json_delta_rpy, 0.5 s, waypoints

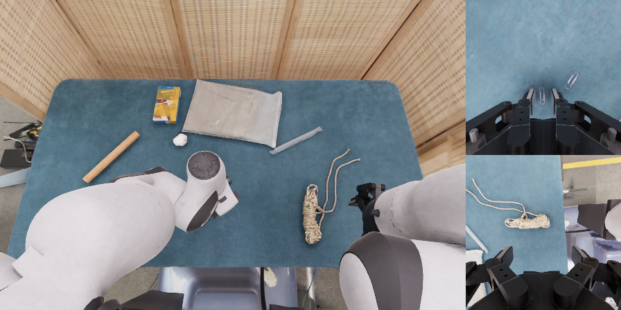R 332 -251 321, 1 1 -100, -100 1 -1, 85. L 421 72 21, 0 0 -100, -68 73 0, 24. Camera 258 -7 861, 35 4 -93, 11 -99 0

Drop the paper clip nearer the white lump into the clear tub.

{"left": {"position": {"x": 0.4, "y": -0.9, "z": 3.8}, "grip": 0.00}}
